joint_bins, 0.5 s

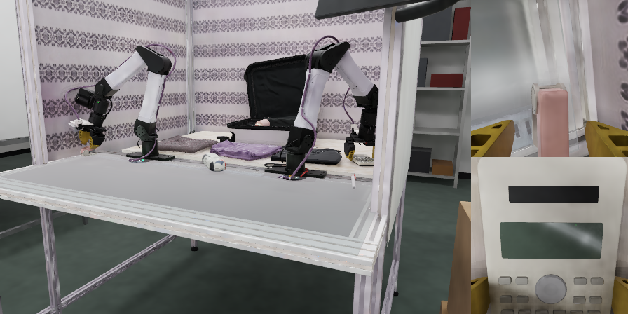R joints -38 104 62 -40 -15 -64, 293 -475 13, 24 12 -96, 46 -89 0, 80. L joints 108 73 38 -34 -5 -66, -86 552 50, -20 31 -93, 17 95 27, 49. Camera -1213 -687 312, 88 44 -20, 45 -89 0

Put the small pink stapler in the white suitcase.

128 128 128 128 128 128 204 129 137 124 141 128 129 131
